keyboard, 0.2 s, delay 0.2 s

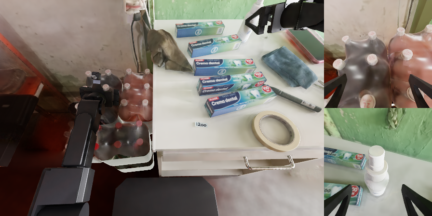R 312 251 477, -30 52 80, 93 0 36, 79. L -253 512 388, -10 53 84, 99 15 2, 99. Base. Camera 341, 1 86 51, 100 -1 0

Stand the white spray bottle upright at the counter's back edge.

R> d8 f2 w6 e1 L> x1 B 0 0 0.1
